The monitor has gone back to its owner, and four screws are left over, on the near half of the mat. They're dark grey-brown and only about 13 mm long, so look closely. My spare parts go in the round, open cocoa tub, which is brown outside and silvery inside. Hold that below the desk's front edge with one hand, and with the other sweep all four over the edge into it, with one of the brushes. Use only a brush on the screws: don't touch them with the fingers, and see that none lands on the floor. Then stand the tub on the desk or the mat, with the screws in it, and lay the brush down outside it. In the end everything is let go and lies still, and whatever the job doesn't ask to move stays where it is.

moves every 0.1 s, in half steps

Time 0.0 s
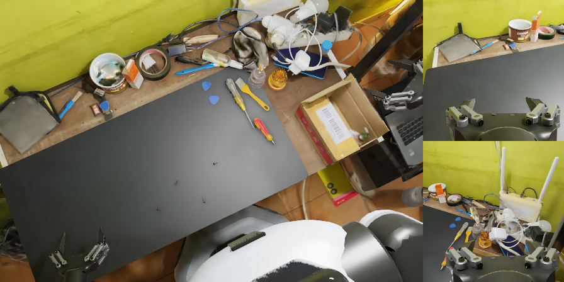C577 R595711340439557555567499574090e653680211 L421751254485561578598500519090e486698122

L501500512500504500500
L502500523499508502500
Re509458496 L501500525499508502500
R500500500500500500494e510446494 L501500525500508500493e445490497
R504504497499500497494 L502500528500510500493e435486496
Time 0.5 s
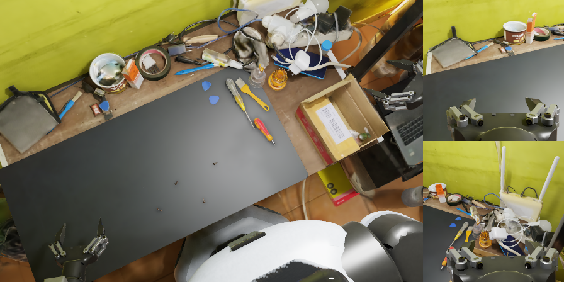C577 R595711340440557555567499574087e654675210 L421750259490561578599500513087e476699123

R500498500500500500495 L503504526499512502495
Re507454499 L502504528499510502500
Re508442497 L503502530499510502500
R503504499 L503500530499510502500e434486507
L502500523499508502500e438476503
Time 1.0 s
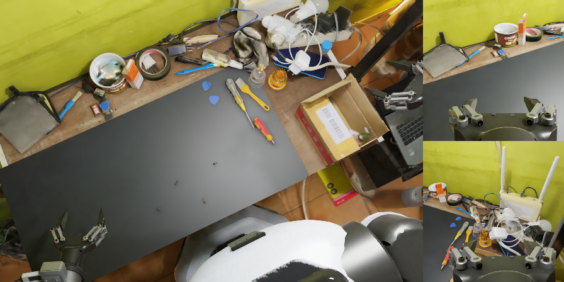C577 R595711340439558555567500574084e655669210 L422750267496562579600502504084e462698125

R499500502500500500494e504458500 L501504521499508502494
R499500502502500501494e504450500 L502504523500510500494
L501500530500510500500e441486515
L502500532499510502500e434480516
L501502530498510504500
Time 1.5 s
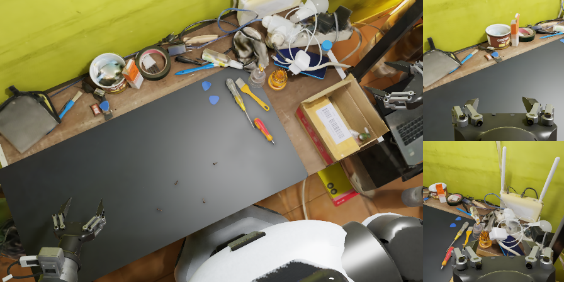C577 R595711340439557555567499574078e655665210 L422751273502562578600503495078e448694128

Re504462502 L501502530501510503500
Re503462504 L501500530500510500500
L501500521500508500500e447474516
R499498502500500500494 L500500522499508502495e445466517
R499498502500500500494 L503508521497510501495
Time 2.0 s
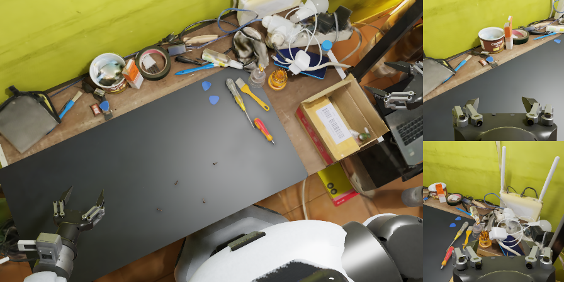C577 R595711340439557555567499574075e656661210 L423751280508563578599504487076e436690133

L499502529499510502500
L501500530499510502500
L503500530499510502500e445470530
L501502530499510502500e444462532
L499504529499510502500
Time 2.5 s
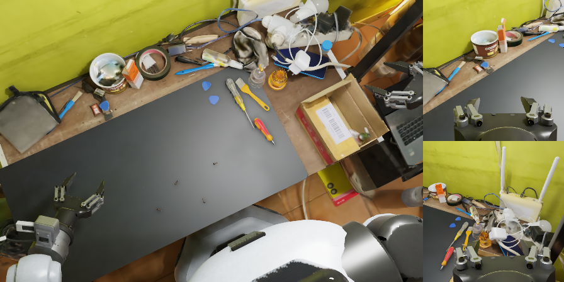C577 R595711340439557555567499574073e656660211 L423751287513563576598505479074e424686140

L498502521500506500500
R500500500500500500494 L498500521501506503494
R500500500500500500494 L503500526501510503494e458466535
L501500530499510502495e450458542
L497504528499510502500
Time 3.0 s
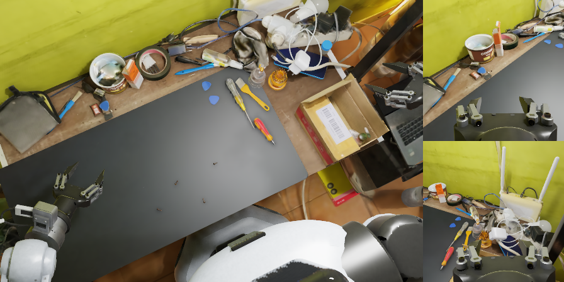C577 R595711340439557555567499574067e656660211 L424751293518563575596506471068e415680149

L499502529499510502500
L497502528499510502500
L499500529499510502500
L499502520499506502500
R500500500500500500494 L500500522499508502495
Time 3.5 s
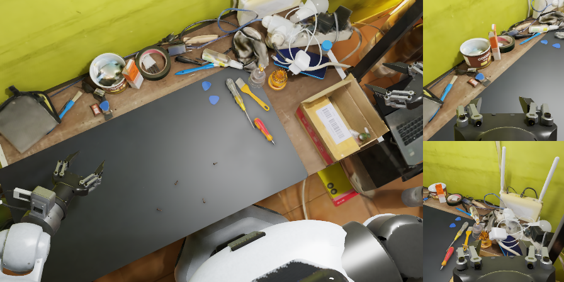C577 R595711340439557555567499574067e656660211 L424751300523564573593507464068e408676158

R500500500500500500494 L500500527499510502495
L497498532502508501500
L499498533500508500500
L500498531499510502500
L499496533501510503500
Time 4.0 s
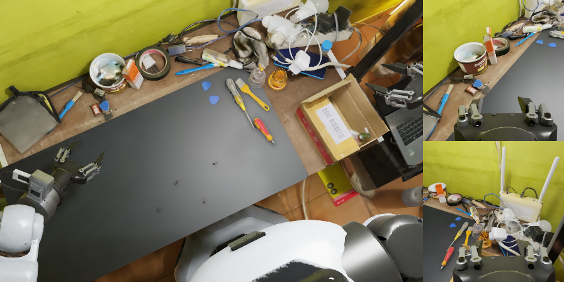C577 R595711340439557555567499574062e656660211 L425751307530565570588508454064e407687165

L497498532500508500500
L499500524500506500500
R500500500500500500494 L499498524502506501494
R500500500500500500494 L502500528500508500494e493514532
L500500531499510502500e492514538
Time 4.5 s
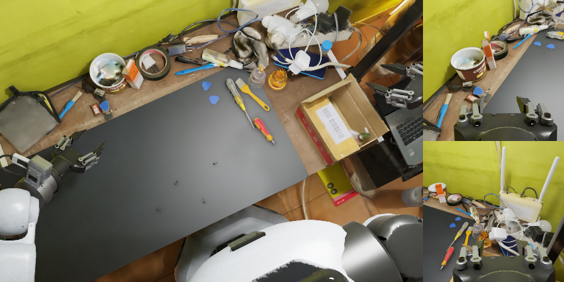C577 R595711340439557555567499574057e656660211 L425751314535565567585509448059e407693173

L498500530501510503500
L500498531502510501500
L500500531499510502500
L499498533499508502500
L499498524500506500500
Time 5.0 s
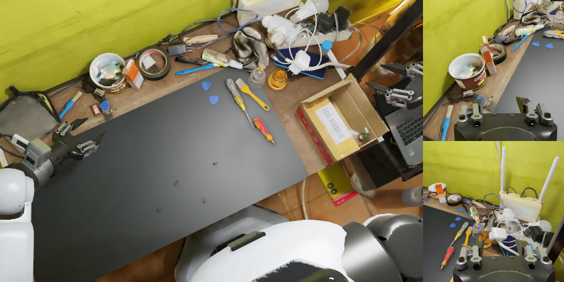C577 R595711340439557555567499574056e656660211 L425751321539566564580510441058e406698183

R500500500500500500494 L500500522500508500494
R500500500500500500494 L500502527499510502494
L500500531499508502500
L499498533502508501500
L500498531502510501500
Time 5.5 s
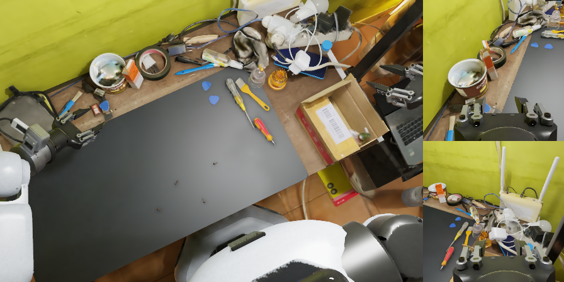C577 R595711340439557555567499574051e656660211 L426751327543567561575510435053e406700191

L500500531499510502500
L500500531499510502500
L499500524500506500500
R500500500500500500494 L500502522500506500494
R500500500500500500494 L505504525499510502494
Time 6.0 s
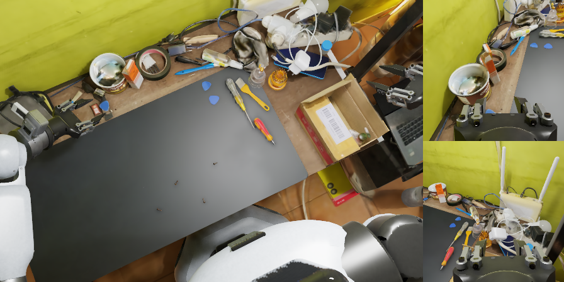C577 R595711340439557555567499574048e656660211 L426752334548567556569511428050e406702202

L507504530499510502500
L504502531499510502500
L504504529499510502500
L504504529501510503500
L505504530499510502500
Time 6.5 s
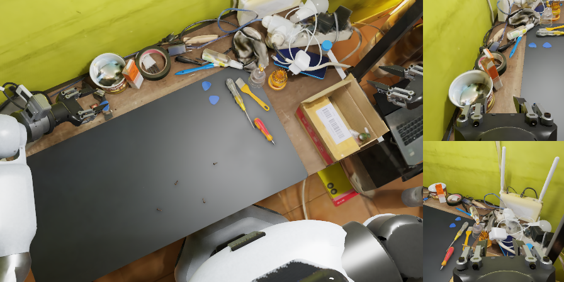C577 R595711340439557555567499574045e656660211 L428753342552569551561512422047e407702213

L504502520500506500500
R500500500500500500494 L504502518500506500494
R500500500500500500494 L504508518499508502494
L509506522499508502500
L507506517499506502500
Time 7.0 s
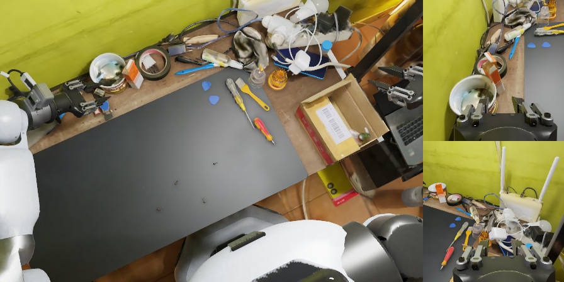C577 R595711340439557555567499574040e656660211 L430754346555569547556512418042e409702221

L507506517500506500500
L506506514500506500500
L504506513
L505504512499504502500
L505504512e499486520
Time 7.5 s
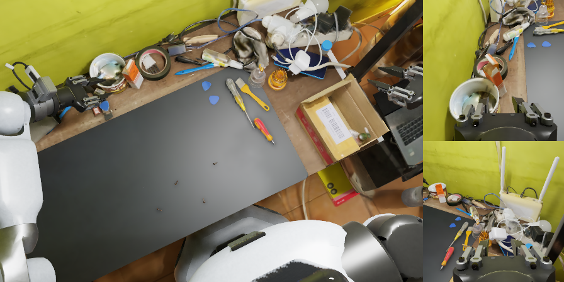C577 R595711340439557555567499574040e656660211 L431755350556569545553512416042e410701227

L505502512500504500500e497484519
L502504510499504502500
L503502508499504502500
L505502507
L503504508500504500500
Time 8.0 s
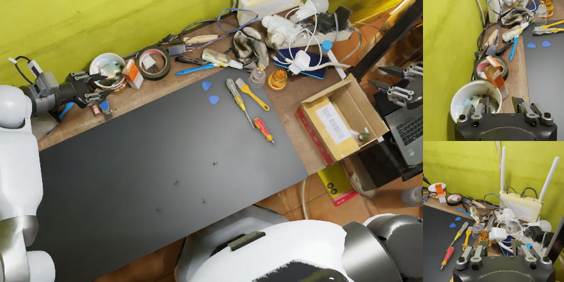C577 R595711340439557555567499574040e656660211 L432756352557570543550512414042e411699230

L504504509
L504504509500504500500
L505504507
L504504509499504502500e499484515
L504502509e498482517
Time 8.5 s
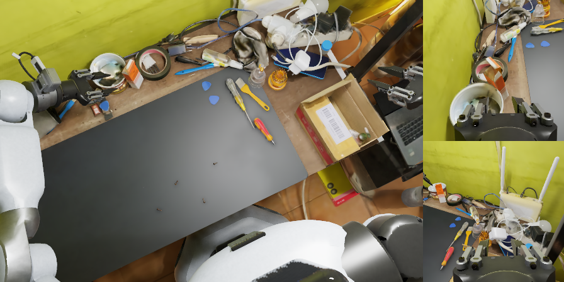C577 R595711340439557555567499574040e656660211 L434757353559570541547511413042e411698234

L500502509
L502502505
hold
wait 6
R494500504e502502505
R473504513500498504500e509504522
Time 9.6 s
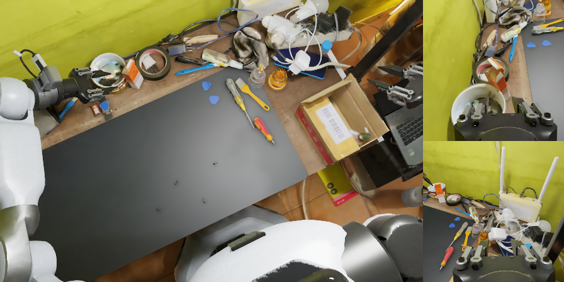C577 R594711341439557555567499574040e656660213 L434757355558570541547512413042e412697235

R445508526501494512500e518508545
R418514535502492514500e522510567
R397518540500492518500e526510587
R377524537497490519500e523510606
R364532535493492519500e520510622
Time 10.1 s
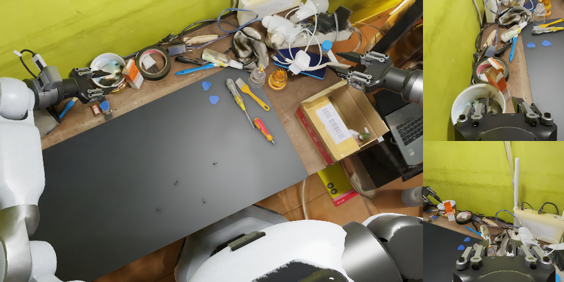C577 R569715351428547552562509578040e661662234 L434757355558570541547512413042e412697235

R357540527491492518500e511506635
R353552516487494513500e499500645
R359566505483496507500e487494652
R368576492481498502500e472488654
R387592479479500494500e456480650
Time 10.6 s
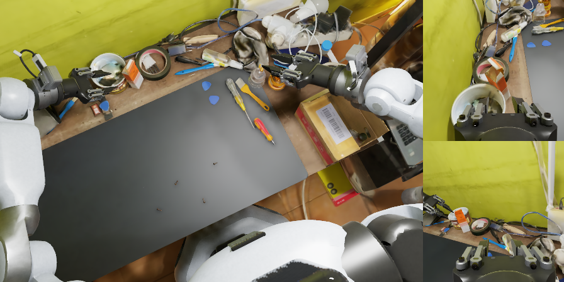C577 R536728355424546545560523577040e660661269 L434757355558570541547512413042e412697235

R410604471480502486500e444472644
R436612466482504478500e431468633
R463616462483506471500e423462623
R494608468487506467500e418456606
R515596474493506465500e417458590
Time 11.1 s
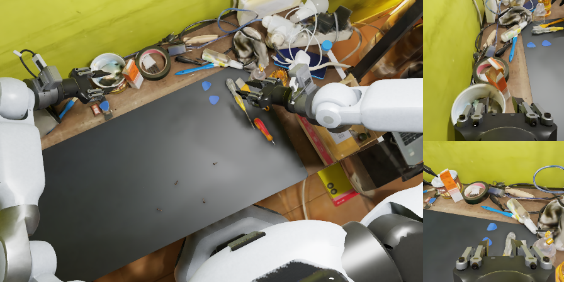C577 R522756348438567541569521569040e642653303 L434757355558570541547512413042e412697235

R535584484497506465500e420460574
R542566487500506469500e427464557
R545550496501506471500e439470541
R537532498502504479500e454478529
R522516500501502489500e474486516
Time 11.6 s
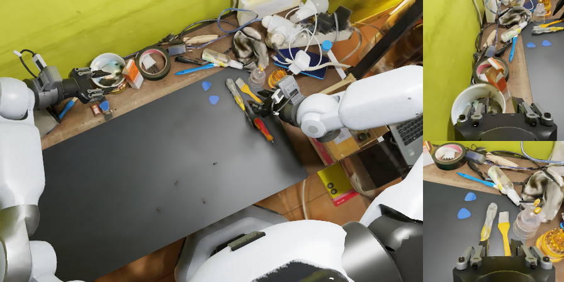C577 R532771346461581544576502565040e624644317 L434757355558570541547512413042e412697235

R512508499e491494504
R504502502
hold
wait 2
R499502502
R500506504
